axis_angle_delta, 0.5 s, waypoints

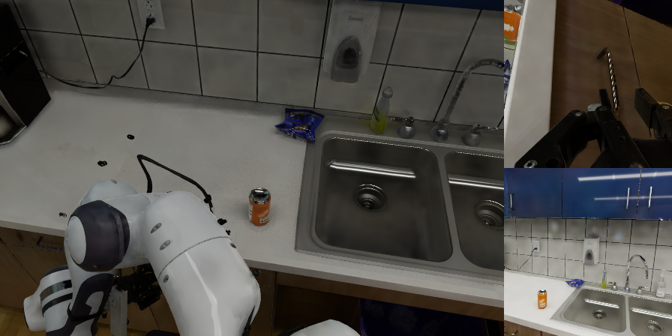R 373 311 92, 56 -76 -32, -46 3 -89, 30. Camera -115 8 1115, 67 11 -74, 16 -99 0

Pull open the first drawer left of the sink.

position: 3.0 -2.9 -1.9; rotation: -0.49 0.41 0.77 1.9; gripper: 3.0
